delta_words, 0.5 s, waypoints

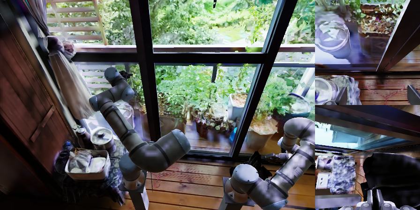R 746 1383 835, -88 37 30, 39 92 3, 9. L -256 793 981, 8 89 45, 99 -2 -14, 88. Camera 1703, -5 67 74, 100 7 0

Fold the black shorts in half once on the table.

R right 30 down 25 near 3 tipaway 1 tipleft 4 close 9
